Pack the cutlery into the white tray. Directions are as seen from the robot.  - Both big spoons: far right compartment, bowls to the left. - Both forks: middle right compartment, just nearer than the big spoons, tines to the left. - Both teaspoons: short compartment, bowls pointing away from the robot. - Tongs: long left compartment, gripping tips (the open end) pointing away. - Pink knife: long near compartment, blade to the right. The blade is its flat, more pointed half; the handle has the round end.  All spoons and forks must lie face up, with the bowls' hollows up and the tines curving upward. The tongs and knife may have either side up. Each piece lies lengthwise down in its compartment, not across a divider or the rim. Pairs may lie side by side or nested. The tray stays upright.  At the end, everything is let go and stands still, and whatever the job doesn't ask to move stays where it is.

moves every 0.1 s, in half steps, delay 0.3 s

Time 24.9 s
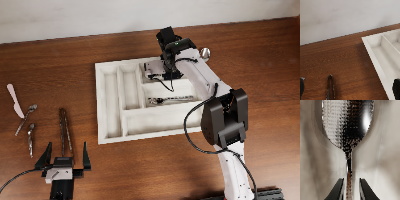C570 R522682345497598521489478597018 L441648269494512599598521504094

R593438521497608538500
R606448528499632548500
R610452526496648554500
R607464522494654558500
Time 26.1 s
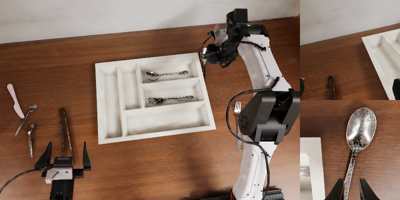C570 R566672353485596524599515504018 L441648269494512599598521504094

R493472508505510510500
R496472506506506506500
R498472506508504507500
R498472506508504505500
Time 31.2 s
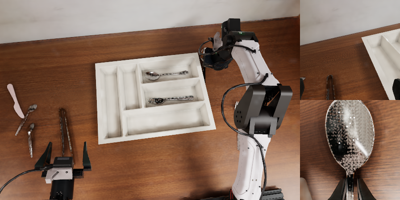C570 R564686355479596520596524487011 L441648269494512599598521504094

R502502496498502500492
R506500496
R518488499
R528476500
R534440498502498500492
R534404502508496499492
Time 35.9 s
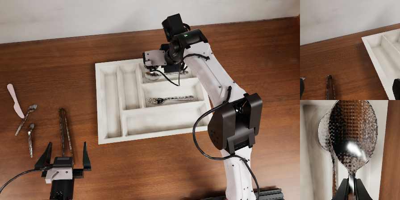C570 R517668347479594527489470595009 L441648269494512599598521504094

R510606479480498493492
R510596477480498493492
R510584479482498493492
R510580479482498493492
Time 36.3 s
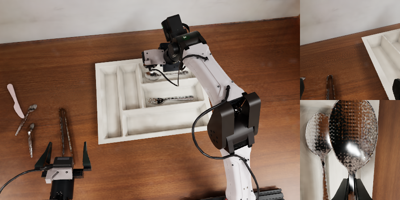C570 R516670350478593531488466593009 L441648269494512599598521504094

R510580479482498493492
R509570481484498495492
R507544486490500495492
R502514496
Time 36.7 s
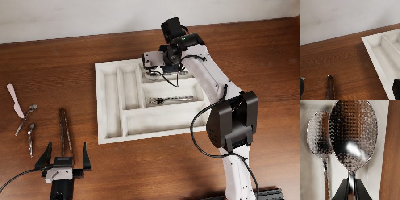C570 R517674349479594528488469594009 L441648269494512599598521504094

R500496502
R500494504
R500494504
R500494502
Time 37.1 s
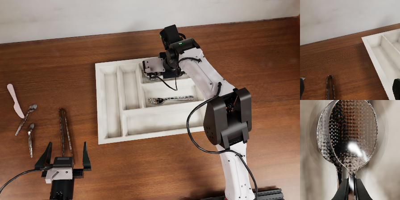C570 R517682346481596522486475596009 L441648269494512599598521504094

R500494502
R500494502
R500494502
R500494502
R500494502
R500496502
R500496502500500502514
R500496502500500502512
R500494502502500502509
R498494502
R500496500
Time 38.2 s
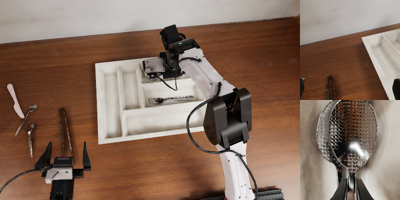C570 R518682346481596522486475596015 L441648269494512599598521504094

hold
hold
hold
R496478502502500502500
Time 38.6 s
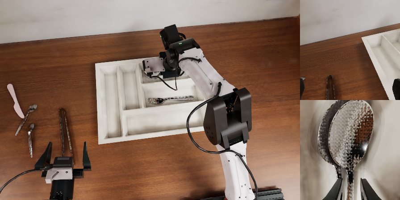C570 R518682347481596523486474596020 L441648269494512599598521504094

R493458508506498502500
R502426498506504504500
R511394491508508505500
R542370473507528509500
R573368455503548510500
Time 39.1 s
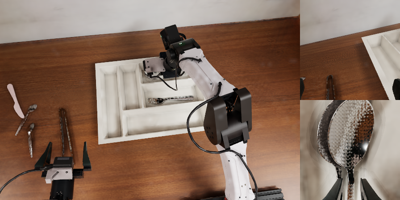C570 R518682346481596522487475596020 L441648269494512599598521504094

R619402428495576512514
R649440412491598513514
R666474396489614515506
R669490388489624517500
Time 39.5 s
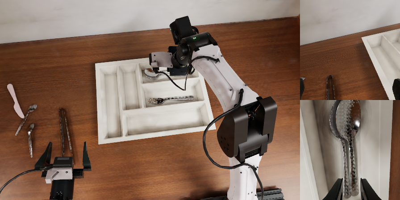C570 R523666342481595526496473596020 L441648269494512599598521504094

R663496379489628517500
R657498375491628517500
R648508370493628518500
R642518368493626516500
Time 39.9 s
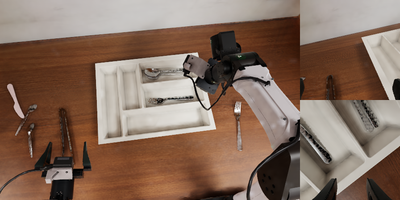C570 R553659322490595529555481581033 L441648269494512599598521504094

R617534380489612513500
R596546395485598511500
R562550424483570507500
R540544447484548505500
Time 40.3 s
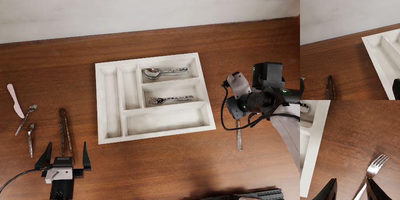C570 R578660298500596527595492531033 L441648269494512599598521504094

R522524474490528501500
R513514489494516500500
R506510494496508498500
R506510494496504498500
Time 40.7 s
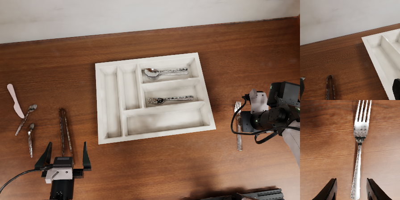C570 R587667286503598518600498496033 L441648269494512599598521504094

R506508494496504496500
R506508496496504496500
R504506496
R502506498
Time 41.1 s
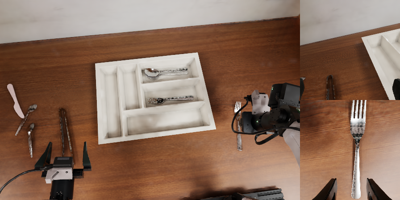C570 R588667285503598518600498492033 L441648269494512599598521504094

R500506498
R498506500
R498504500
hold
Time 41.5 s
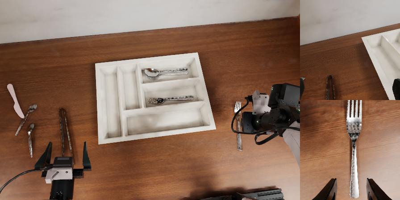C570 R589667285505598517599497490033 L441648269494512599598521504094

hold
hold
hold
R504512500496498502500
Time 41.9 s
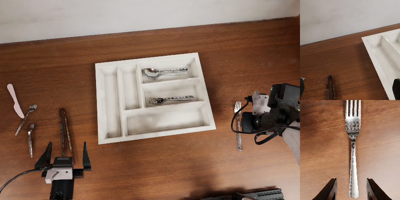C570 R589668285505599516599496490033 L441648269494512599598521504094

R506526502492498503500
R508554505486498505500
R508570507481496507500
R508572503479496507500
R506566502481496507500
R507538509492498503500
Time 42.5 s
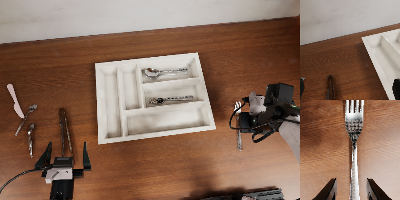C570 R589673285504599511599497490033 L441648269494512599598521504094

R507518513
R509498519
R509496517
R509496517
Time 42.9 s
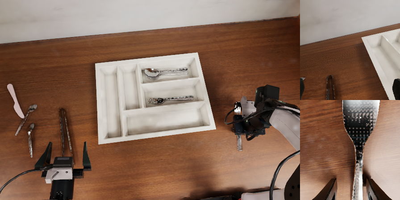C570 R589686283499600497600500490033 L441648269494512599598521504094

R509496517
R509496517
R509496517
R505498512
R503498508
R502498504
hold
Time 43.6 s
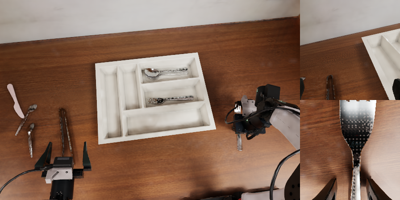C570 R589686284500600498600500490033 L441648269494512599598521504094

hold
hold
hold
hold
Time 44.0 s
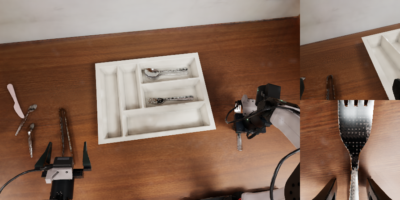C570 R590686285500600499600500491033 L441648269494512599598521504094

hold
R500498502500500500466 L493506508490498497460
R500498500500500500466 L487512517480496495460
R500498500500500500490 L469526538457490487479
R500500498498500500491 L454524555441484482500
R502482506502500500491 L443532570425478477500
R505466512506500498491 L438536578420474472500
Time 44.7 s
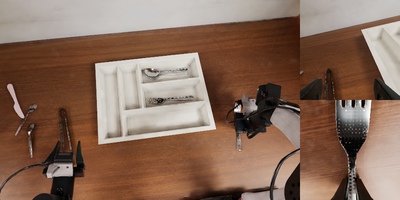C570 R590686285500600499600500491009 L440652270492523597598520503054

R495420518510492497491 L432536581420468472500
R485378519512484497491 L426534583422464474500
R445354546521454493491 L428526577433466479500
R405354569527426492491 L435524571441468484500
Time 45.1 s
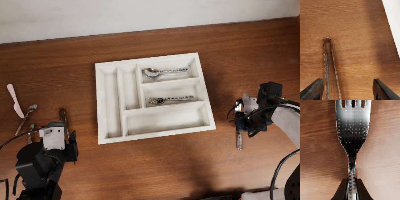C570 R590684286500600499600500491009 L432663280490570571599509506053

R354408584519390493491 L452512551465476491500
R333454588510368495491 L465504538482482497500
R321490591501356492491 L479496515494488500500
R319512587495350488491 L483496509498492502500
